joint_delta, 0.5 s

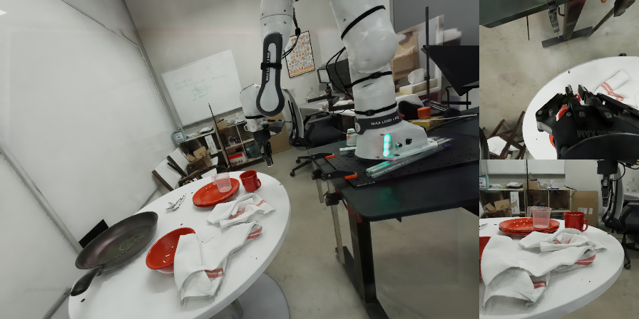R joints -21 10 4 -154 -6 162 2, 392 -107 119, -2 -1 -100, 23 97 -1, 22. Camera 354 685 428, 20 -93 -30, -95 -11 -30

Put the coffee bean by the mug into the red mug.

R492537494467489585475501
